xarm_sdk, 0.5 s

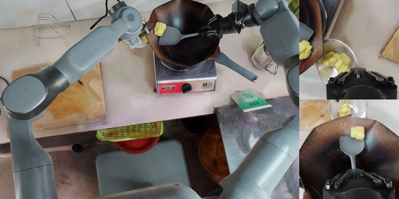R 627 -350 211, 21 60 -77, 96 -28 5, 14. L 658 -37 231, 32 6 -95, -39 92 -8, 8. Camera 144 -54 1194, 24 -5 -97, -19 -98 0
right.set_servo_cartesian([626.8, -349.9, 210.8, 176.4, -39.1, 76.0])
right.set_gripper_position(131)
left.set_servo_cartesian([657.6, -37.3, 231.4, -175.5, 18.5, -155.3])
left.set_gripper_position(77)

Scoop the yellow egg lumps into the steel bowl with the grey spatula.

right.set_servo_cartesian([640.4, -318.9, 239.9, 171.5, -43.4, 78.9])
right.set_gripper_position(0)
left.set_servo_cartesian([657.8, -37.3, 231.7, -175.5, 18.6, -155.3])
left.set_gripper_position(0)
